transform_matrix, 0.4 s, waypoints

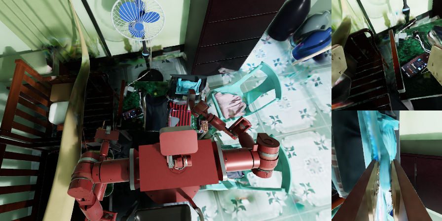R 537 -178 280, 79 -4 -61, 60 -12 79, 9. L 329 411 331, 92 -1 -39, -15 -94 -31, 74. Camera -35 42 1453, 36 -2 -93, -9 -100 -1
right matrix: 0.106 0.600 0.793 0.537 0.992 -0.123 -0.039 -0.178 0.074 0.791 -0.608 0.280; gripper: 0.009
left matrix: 0.366 -0.149 0.919 0.329 -0.347 -0.938 -0.014 0.411 0.864 -0.313 -0.395 0.331; gripper: 0.074

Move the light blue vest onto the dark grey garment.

right matrix: 0.124 0.672 0.730 0.536 0.989 -0.139 -0.040 -0.176 0.075 0.727 -0.682 0.252; gripper: 0.000
